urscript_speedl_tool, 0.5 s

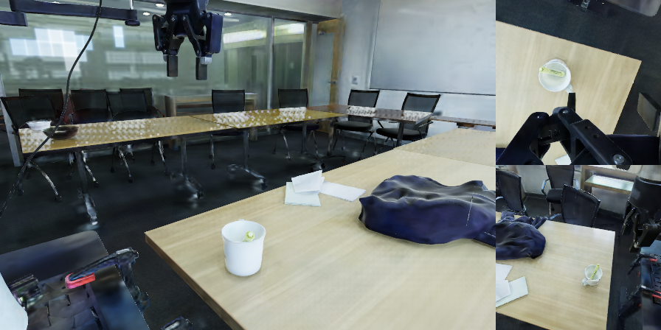R -109 5 563, -5 100 3, -83 -6 56, 68. Camera 413, 0 29 96, 100 -1 0

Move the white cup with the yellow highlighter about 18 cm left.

speedl(in_tool([-0.040, -0.006, 0.140, 0.13, 0.00, -0.05]), a=5)
rq_move(94)
